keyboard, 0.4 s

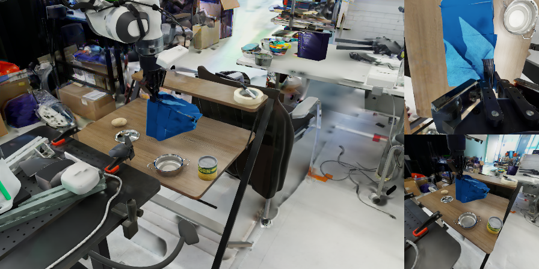R -168 502 1020, 0 100 2, -44 2 -90, 8. Camera 705, 0 54 84, 100 0 0

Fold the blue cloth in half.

> d20 f1 w39 x8
